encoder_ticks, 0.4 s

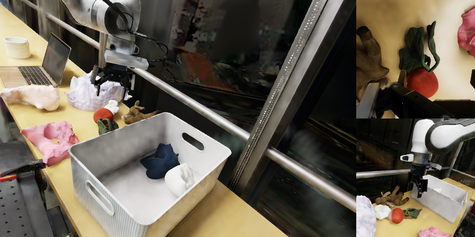R joints 15 38 12 -88 -7 117 -50, 604 276 169, -14 -5 -99, -97 20 13, 88. Camera 299 -412 538, 61 63 -48, 78 -59 22
2219,2481,2180,1043,1964,3381,1479,88

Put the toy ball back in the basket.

2268,2580,2176,1163,1929,3354,1460,88
